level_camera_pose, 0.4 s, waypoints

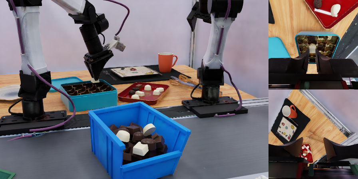R 303 96 1242, 21 74 64, 83 21 -52, 84. L -148 259 1057, 30 94 16, 45 0 -89, 24. Camera 354, 0 29 96, 100 0 0
R576524560521574564583521448084 L463565514530594516545500411024

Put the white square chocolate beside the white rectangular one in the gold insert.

L460567513532593515544499410013
